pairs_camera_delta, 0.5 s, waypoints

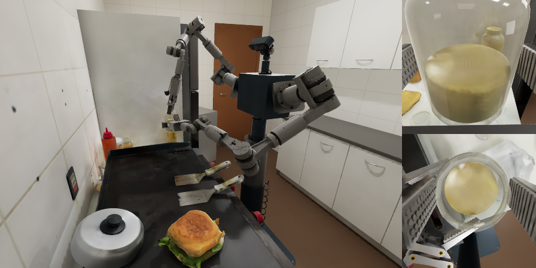R -182 -135 1155, -25 91 34, 4 -34 94, 58. L -176 -68 1170, -42 -14 89, 90 -16 40, 79. Camera 657, 0 -94 -34

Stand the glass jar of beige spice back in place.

R: position x=+0 y=+0 z=-1 rotation rx=-0.1 ry=+0.0 rz=+0.1 grip=-6 | L: position x=+26 y=+7 z=-57 rotation rx=-0.4 ry=+0.0 rz=-0.1 grip=+2
